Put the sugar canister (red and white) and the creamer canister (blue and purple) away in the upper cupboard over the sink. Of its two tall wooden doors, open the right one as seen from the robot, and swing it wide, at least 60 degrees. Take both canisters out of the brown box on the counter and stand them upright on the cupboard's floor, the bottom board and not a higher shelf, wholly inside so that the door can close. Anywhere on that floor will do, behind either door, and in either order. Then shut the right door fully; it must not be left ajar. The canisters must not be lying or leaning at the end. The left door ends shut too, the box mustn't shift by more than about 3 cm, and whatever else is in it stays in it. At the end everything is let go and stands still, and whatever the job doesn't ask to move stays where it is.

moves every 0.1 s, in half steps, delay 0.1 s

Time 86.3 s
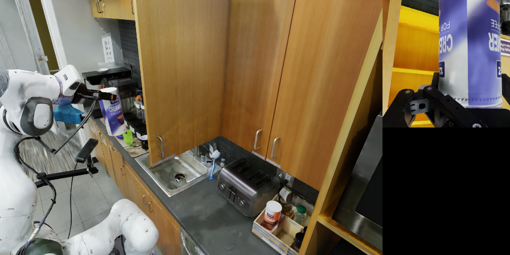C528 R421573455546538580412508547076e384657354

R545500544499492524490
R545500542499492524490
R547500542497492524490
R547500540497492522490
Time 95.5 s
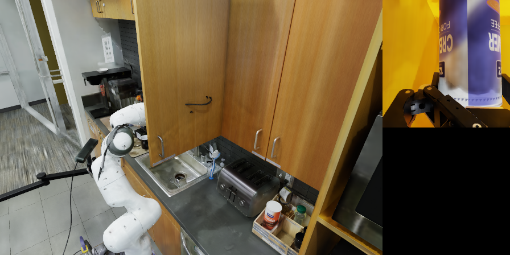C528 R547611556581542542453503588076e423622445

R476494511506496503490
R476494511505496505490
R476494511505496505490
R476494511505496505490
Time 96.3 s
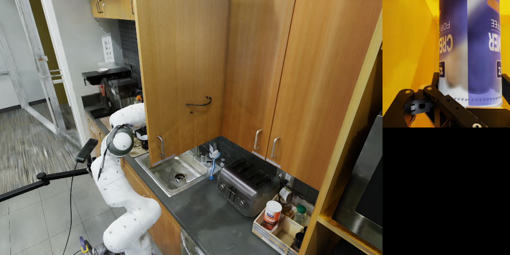C528 R546611556580541543452502588076e423622444

R487494504
R496494499
R502494498
R504492497
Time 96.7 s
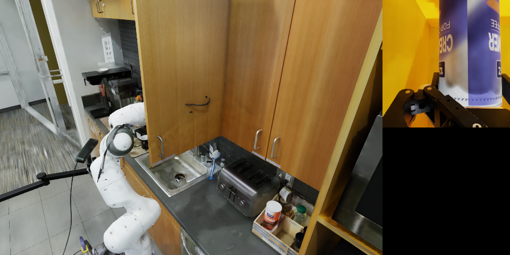C528 R544611558579542545451499587076e423621442

R504492497
R504492497
R504492499
R504494499
R504494501
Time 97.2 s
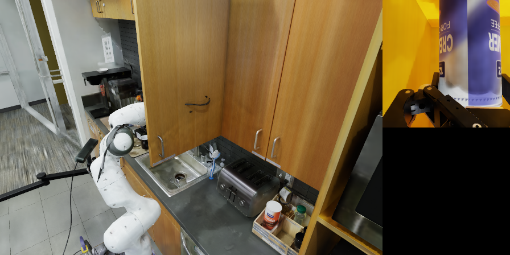C528 R544611557579543544451500587076e423621442

R504494501
R504494501
R502494502
R500496502
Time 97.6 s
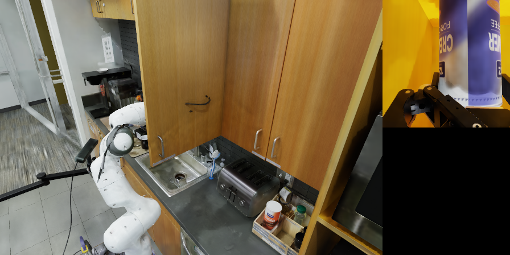C528 R544611557579543544452500588076e423621442

hold
hold
hold
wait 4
R502500500500500500514
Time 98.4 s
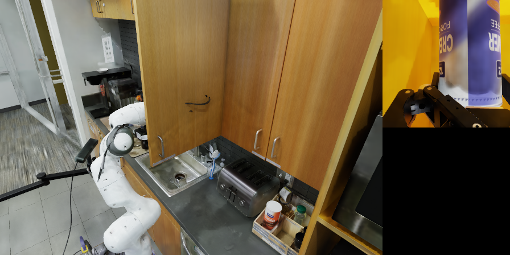C528 R544610557579542544451500587076e423621442

R502500500500500500511
R500500500500500500511
R500500500500498500507
R500506500
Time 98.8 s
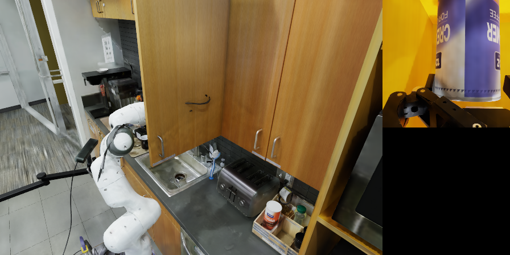C528 R544609557580542544452500588087e423621443

R500510500
R500510500
R500510500
R500510500
R500510500
R500508500
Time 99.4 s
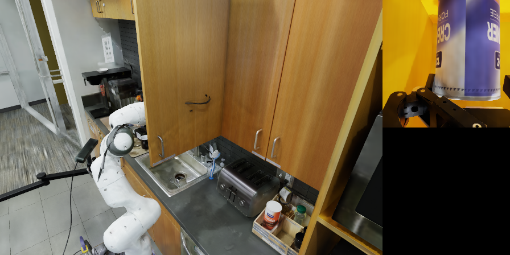C528 R544609557580542544452501587087e423621443

R479506491
R460502481
R436500468502500502500
R417496455
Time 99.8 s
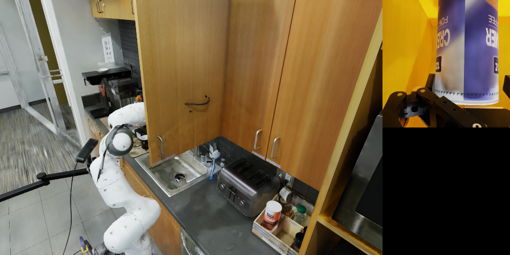C528 R541610556579542544451500587087e420621440

R425498456
R423498452
R422500446498506502500
R417498439498506504500
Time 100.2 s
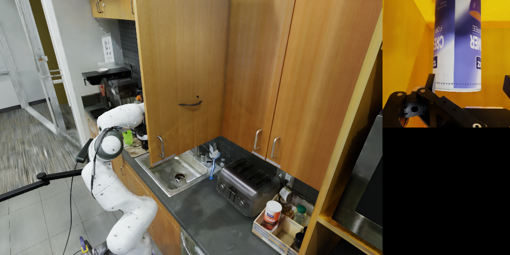C528 R531608552578542546449500586087e413620435

R434500449498506504500
R430500449498504504500
R430500447495504505500
R423500442493504507500
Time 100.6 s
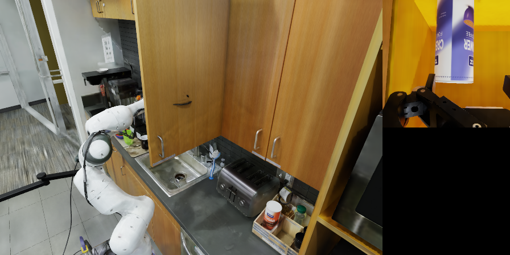C528 R521606546579543545450501587087e405622429

R438502450495504507500
R432502449493502507500
R430504445493502507500
R423504438493500507500
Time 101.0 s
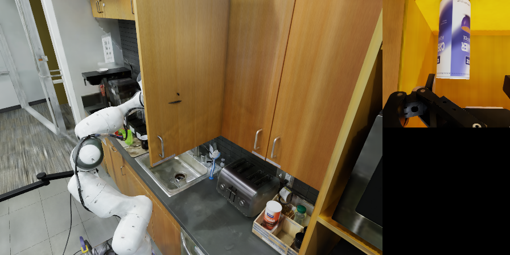C528 R510604540578545543451502587087e398624423

R438506448493500507500
R434506445493500507500
R433508443493500509500
R425508436493498509500
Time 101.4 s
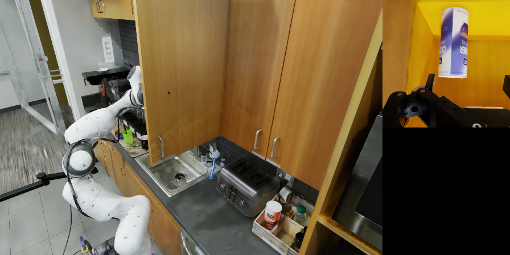C528 R502602534577547542450503587087e394626418

R440510446493498507500
R437510444493496507500
R435514439493496509500
R428514434493496511500
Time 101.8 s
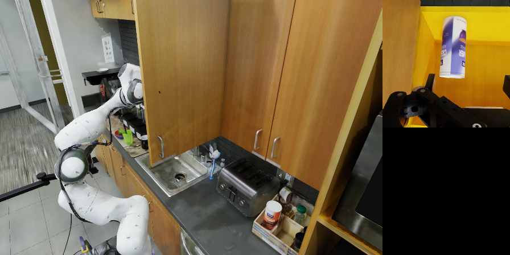C528 R492600528576550542449504586087e389628412

R442514446495496509500
R441514444495496509500
R439516440493494509500
R432516431493494511500
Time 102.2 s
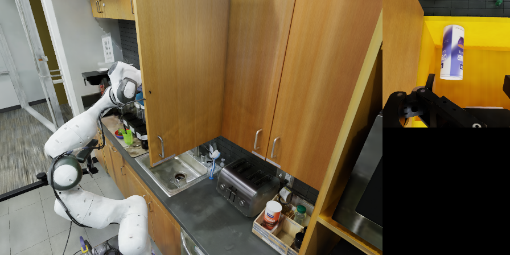C528 R483598521574552543447504585087e386630405

R447516445493494509500
R443518442495494509500e485518444
R441520440493492509500
R434520431493492511500
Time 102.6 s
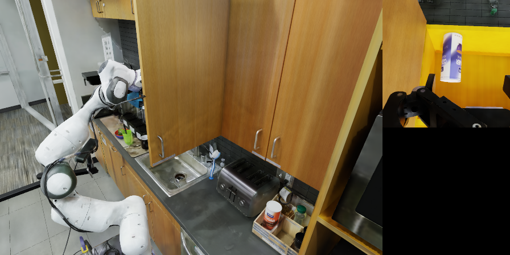C528 R474597513571555544445504583087e383633399

R449520441493494509500
R448518437493492507500
R448520435493492507500
R441522428493492509500
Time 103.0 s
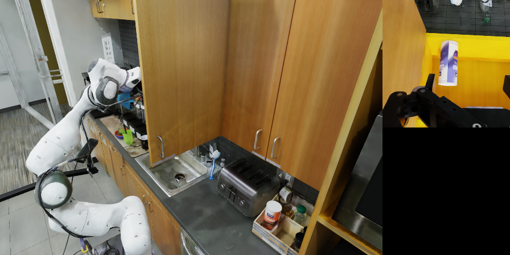C528 R465596505568558546442504581087e382635391

R455522442493492507500
R452522437493490509500
R454524438493490509500
R455524438495490509500
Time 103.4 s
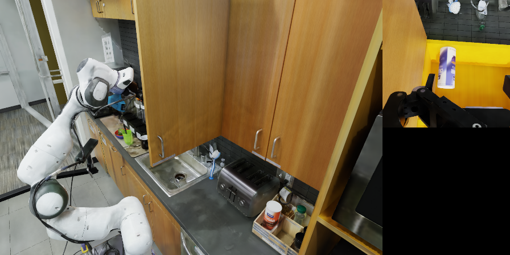C528 R457596497565560547439504579087e381638385

R457524442495490509500
R471526460495492507500
R476526465495492507500
R483526472495494507500
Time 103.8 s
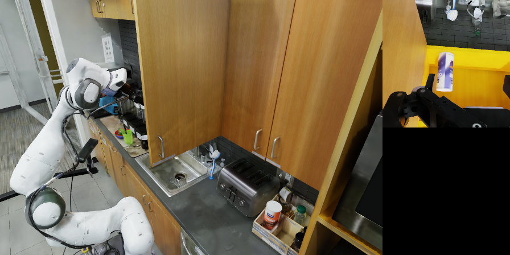C528 R450595489562561549436503577087e381641379

R485526472495494507500
R485526474495494507500
R485526476495494507500
R485526478495494507500
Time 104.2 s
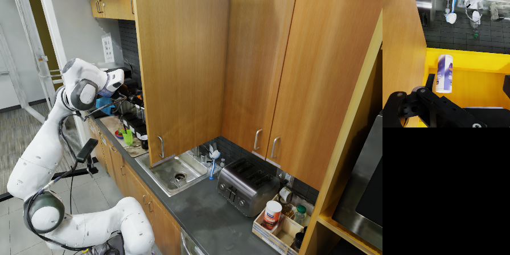C528 R448596486561562549435503576087e381642377

R487524478495494505500
R486524480495494505500
R490524483495494505500
R494526487495494505500
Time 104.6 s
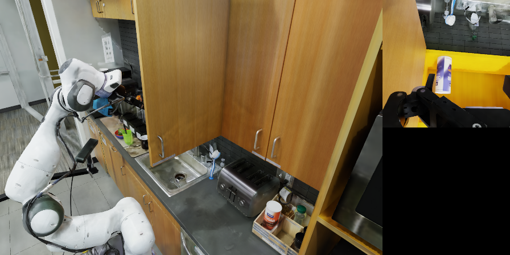C528 R446596483560563550434503575087e381643375

R497526490497496506500
R499526494497496506500
R501526494495496505500
R501524496495496505500
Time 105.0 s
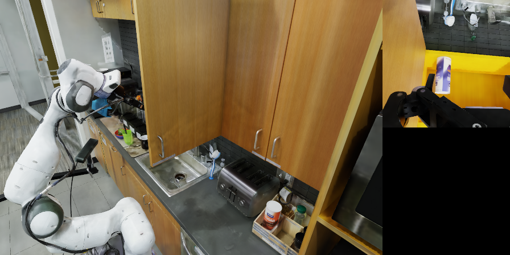C528 R445596482559563550434503575087e381643374

R501524496495496505500
R501520496497498506500
R501514496
R499508496
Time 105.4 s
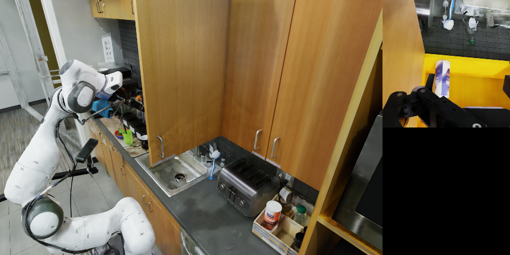C528 R446598482557565550433502574087e381644374

hold
hold
hold
hold
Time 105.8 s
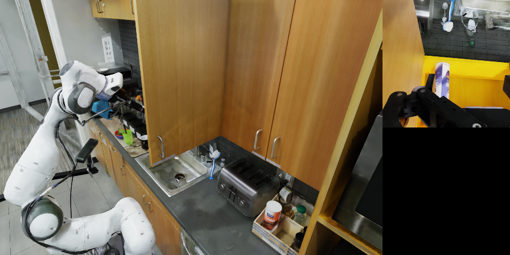C528 R445599482557565550432502574087e381644373

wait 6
R485498476500496502500
R470500452499492504500
R466500447499490504500
R462498431499488504500
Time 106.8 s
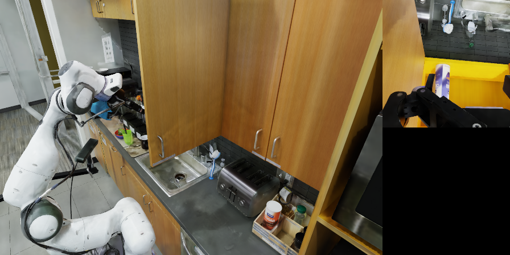C528 R443599478555566551431502573087e381645371

R464500421499486506500
R467502411499486506500
R477502430499488504500
R493506429499488504500
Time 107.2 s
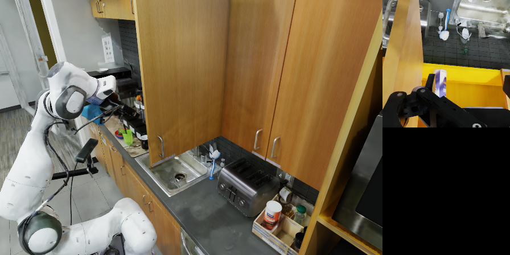C528 R439599467550568553427500569087e382648365

R508510424497488506500
R521514414497488506500
R521512432498490504500
R538514436498490504500
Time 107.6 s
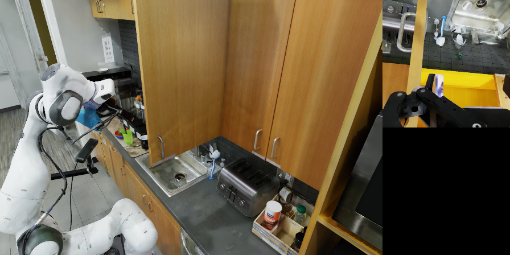C528 R439599455543570557422496563087e385651358

R554520440496488503500
R573524437495488505500
R563520452496490503500
R566524454496490503500
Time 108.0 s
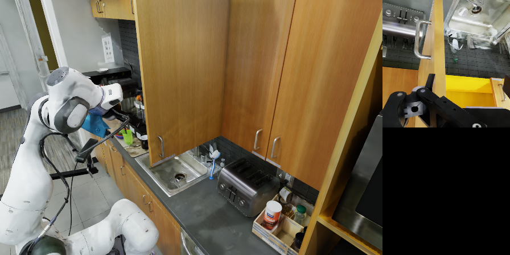C528 R445601447537572559418494558087e388652353

R568528456496490503500
R579532452496488503500
R565526462496490501500
R569530464498490502500
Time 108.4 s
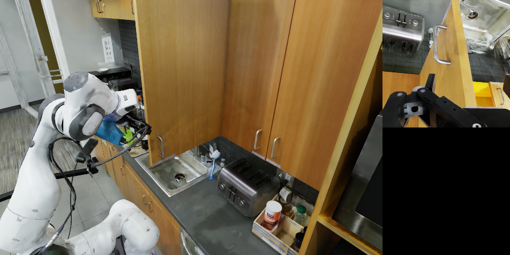C528 R454604441530573561415491552087e392652349

R573534469498490500500
R583538468498490500500
R568532476498492500500
R570534487500492500500
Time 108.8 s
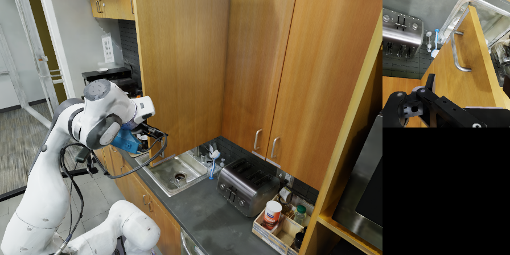C528 R465609434522574563412488545087e397652344

R575538493500490498500
R585546497500490498500
R571538499500492498500
R569544509502490498500
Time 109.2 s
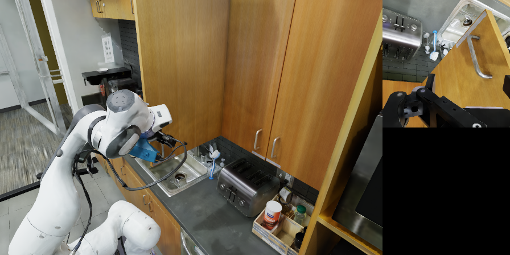C528 R475615433516574566409485539087e401653341

R568548517502490496500
R576556522502488496500
R562548520501490496500
R560552522502490498500
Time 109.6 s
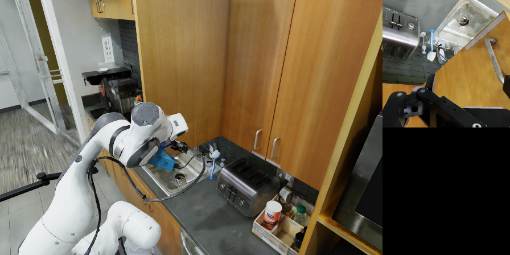C528 R483621434511572568407483533087e404653339

R561554526502490496500
R567562531504488497500
R555550525502492496500
R553556529502492496500
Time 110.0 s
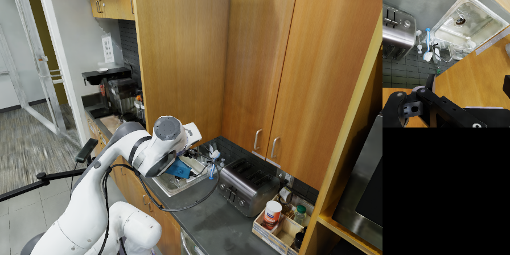C528 R491629437505570572405480526087e408654336

R552558533505492495500
R558566536505490495500
R547554530503492494500
R544558532505492495500
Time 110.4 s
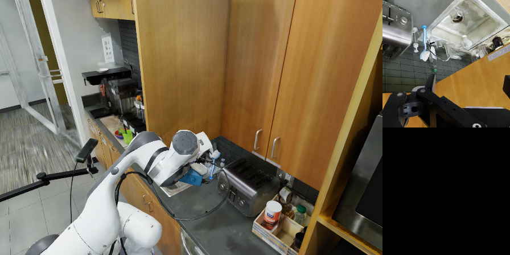C528 R498638441500566575404479519087e412655334

R544560536505492495500
R550570539507490493500
R540558531505492493500
R538562535505492493500
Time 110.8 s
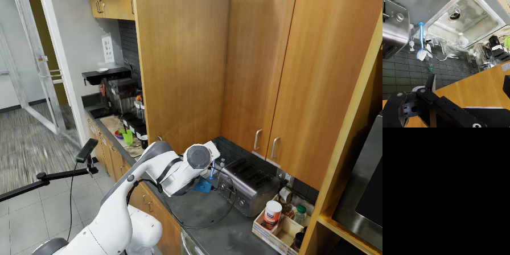C528 R504648445496562578403478512087e416656331

R538564537507492493500
R541572542509492493500
R534558533505494495500
R534562535507494493500
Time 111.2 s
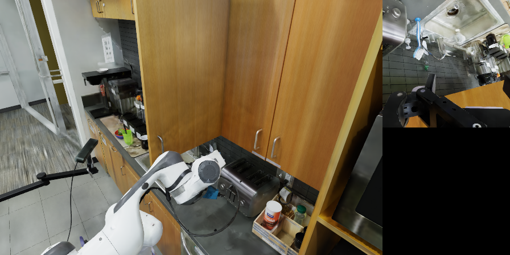C528 R508658450492557582403478506087e421657329

R538564535507496493500
R543574540509496491500
R536560533507496493500
R543562530507498493500
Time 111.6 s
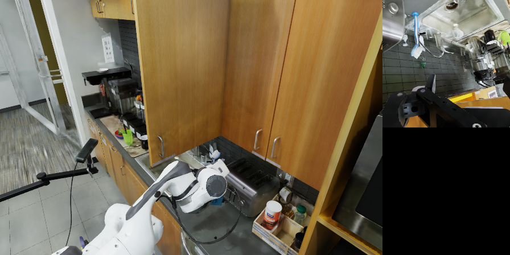C528 R512667455489551585402478500087e425659327

R553564527509500493500
R565572526509502491500
R556560523505504493500
R564556518505506493500
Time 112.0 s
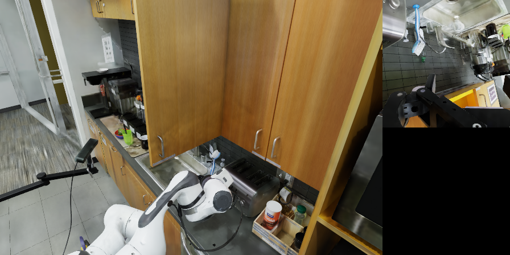C528 R517676458488543590402479497087e431661325

R575554514505510491500
R588558509505514489500
R574550505501512490500
R574550503501514492500
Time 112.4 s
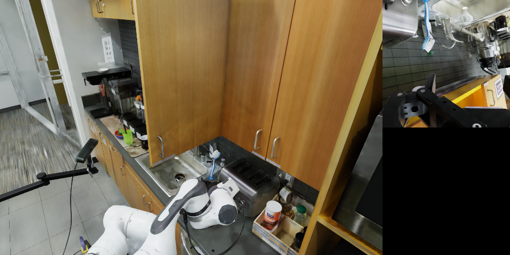C528 R526684460493535593402481500087e438663324

R581550500499516490500
R591556496501520490500
R577546496497516492500
R580546492497516492500
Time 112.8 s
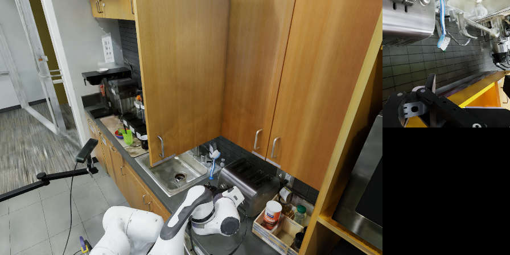C528 R535691460501530595402482506087e443664323

R587544485495516489500
R600548478495520489500
R585538483493516491500
R585538481493516491500
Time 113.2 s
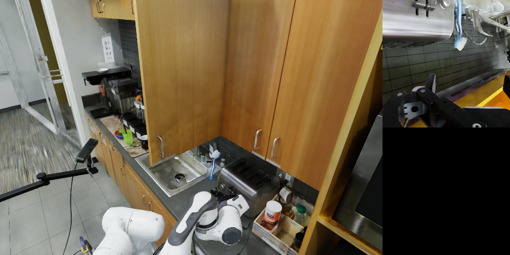C528 R544698458509527596402483514087e448667323

R589540479493518489500
R598546474491520489500
R581536478491516489500
R583536478491516491500
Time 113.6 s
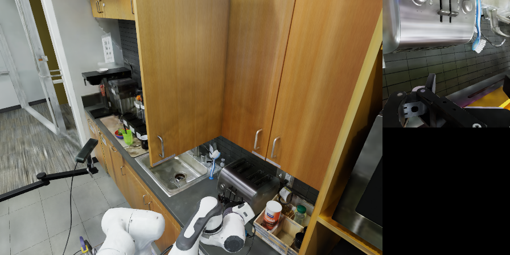C528 R554705455518526595404484523087e454669323

R588536477491518489500
R598542472491520489500
R583532478491516489500
R585532481489516489500
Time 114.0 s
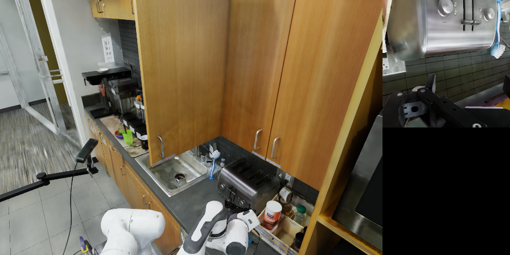C528 R564712452527527593406486531087e459671323

R591530483489516489500
R599536480489518489500
R585526485489514489500
R589526485487516488500
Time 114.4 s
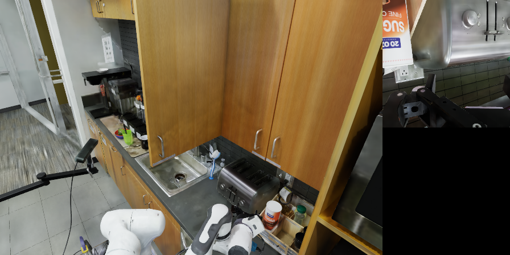C528 R573719450534529589409487539087e466672324

R593524482485518488500
R597526480483518488500
R585520483485516490500
R579512478483514492500
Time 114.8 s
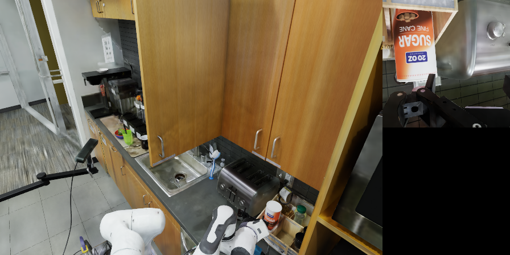C528 R583726448542531585412489547087e473673327

R572502473481514492500
R567496468481512492500
R558492469481512494500
R552488474483510494500
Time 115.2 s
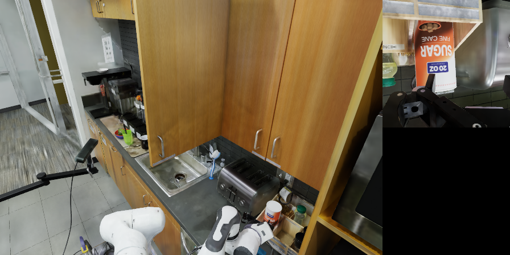C528 R590730445547535581415492552087e478672329

R543484481485508494500
R540482483487508494500
R540480483489508495500
R542480483488508496500
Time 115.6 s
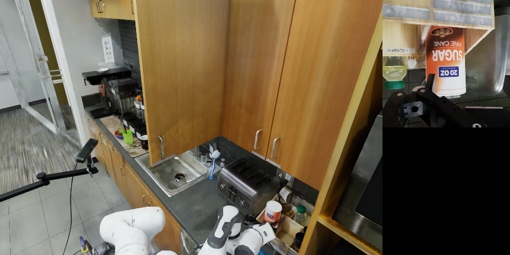C528 R593732443549538578417495555087e480669331

R542478483488508496500
R542478483488508496500
R538476487491506495500
R533474492493506495500
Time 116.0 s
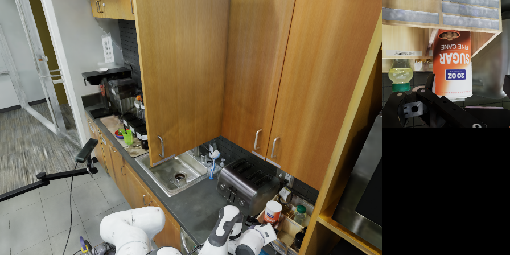C528 R595733441551540576418496557087e480668332

R529472494493504495500
R529472496495504495500
R527470495495504495500
R527470495495504495500
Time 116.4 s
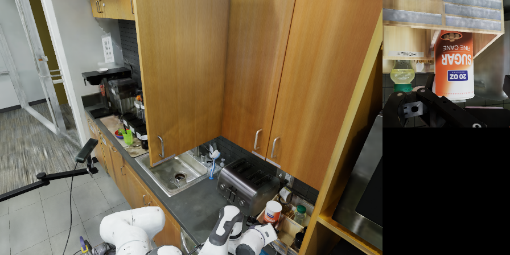C528 R595733440551541575418497557087e481666332

R525472497495504495500
R518476500495502495500
R508486501
R502496500
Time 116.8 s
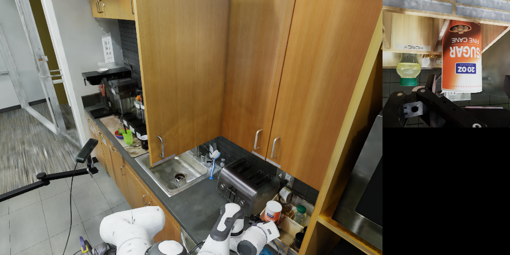C528 R598730440553542574419499559087e482664334

hold
R496502498
R496502498
R496502498
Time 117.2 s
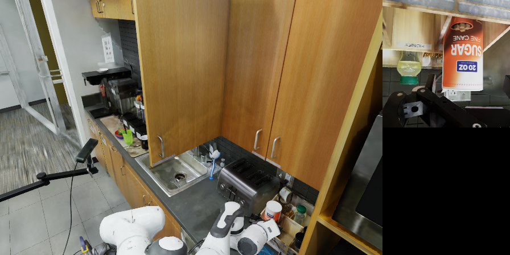C528 R599729440553543573419501559087e483662335

R496502498
hold
hold
R498498502
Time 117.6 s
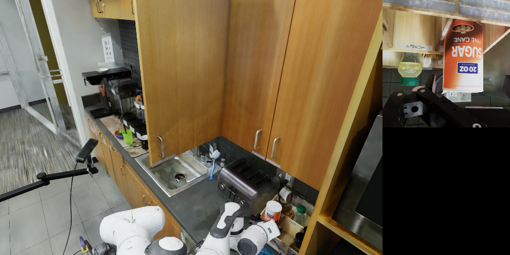C528 R599730440554543573419501559087e482662335

R498498504
R497498506
R498498504
R498498502
